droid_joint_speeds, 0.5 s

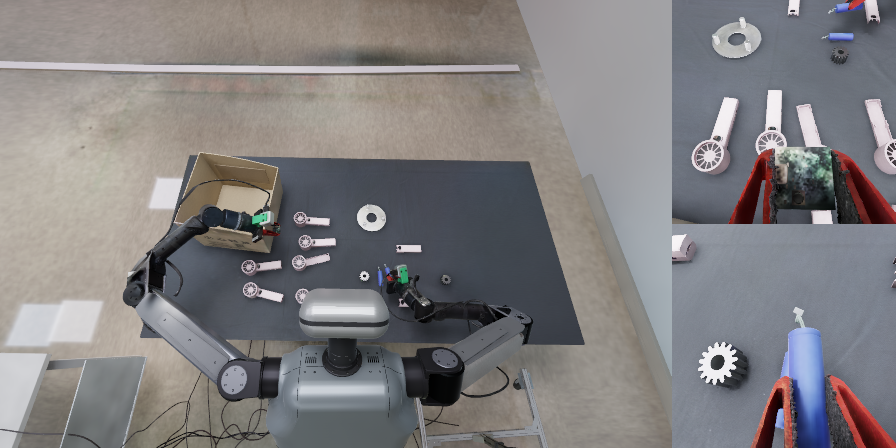R joints -6 116 -33 -95 -65 90, 329 -215 86, 67 32 -67, 24 -95 -21, 19. L joints -42 121 -78 -39 56 56, 454 223 289, 4 -76 -65, -100 -5 -1, 27. Camera 73 28 1246, 39 -2 -92, -1 -100 2

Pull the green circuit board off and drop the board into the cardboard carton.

[-0.23, 0.22, -0.22, -0.26, -0.32, 0.46, 1.00, -0.01, 0.02, -0.78, -0.27, 0.32, 0.43, 1.00]
